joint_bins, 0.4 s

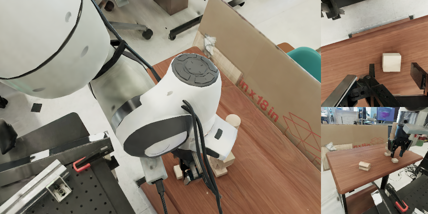R joints 1 14 -2 -143 0 158 11, 472 -11 42, 0 1 -100, 22 98 1, 58. Camera 274 -253 733, 28 49 -82, 87 -50 0

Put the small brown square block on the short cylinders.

128 129 128 128 128 129 128 168
